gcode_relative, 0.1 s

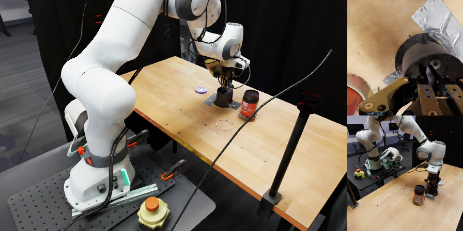R 662 107 45, 1 0 -100, 49 87 0, 10. Camera -192 -560 674, 50 64 -58, 78 -62 0

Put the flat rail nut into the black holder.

G91 G1 X2.0 Y0.7 Z0.1 A0.0 B-0.2 C0.0 S28.3
